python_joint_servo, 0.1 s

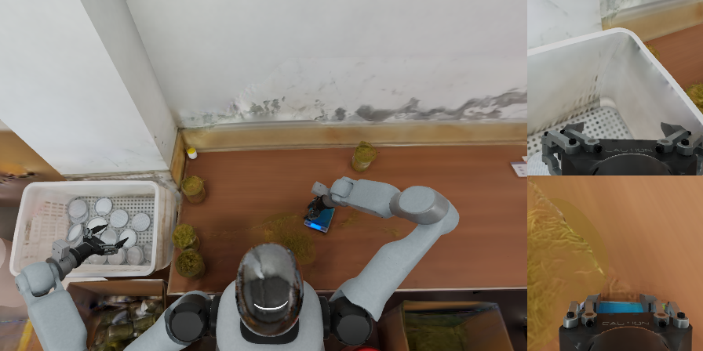R joints -114 -52 53 101 85 -15 -23, 469 -161 18, 14 36 -92, 93 -37 0, 54. L joints 116 -39 -108 -94 -35 25 76, 305 569 197, 73 -38 -58, -49 -87 -4, 101. Camera -104 -5 1273, 52 3 -85, 2 -100 -2
right.servo_j([-1.996, -0.913, 0.920, 1.771, 1.487, -0.271, -0.408])
right.gripper.move(0.054)
left.servo_j([2.024, -0.680, -1.891, -1.642, -0.617, 0.436, 1.319])
left.gripper.move(0.101)

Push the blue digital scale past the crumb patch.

right.servo_j([-1.959, -0.818, 0.877, 1.790, 1.399, -0.266, -0.451])
right.gripper.move(0.053)
